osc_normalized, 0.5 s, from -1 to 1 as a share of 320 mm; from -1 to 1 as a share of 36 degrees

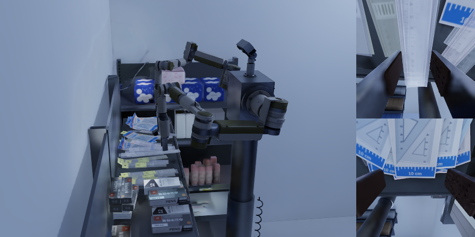R 466 -305 72, 1 -1 -100, 0 -100 1, 83. L 460 132 42, -4 -1 -100, 8 -100 1, 38. Camera 566 1774 793, -10 -93 -34, -99 11 0

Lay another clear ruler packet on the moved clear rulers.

[0.000, 0.000, 0.000, 0.000, 0.000, 0.000, -1.00, 0.001, 0.000, -0.040, 0.000, 0.000, 0.000, 0.37]
